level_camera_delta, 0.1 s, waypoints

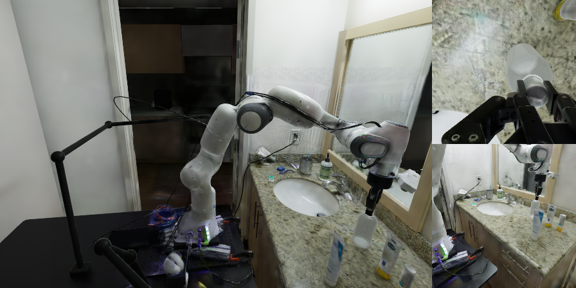R 595 523 727, 0 100 2, -72 2 -70, 26. Camera 704, 0 33 95, 100 0 0

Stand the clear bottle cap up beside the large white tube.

R508509473498499500474
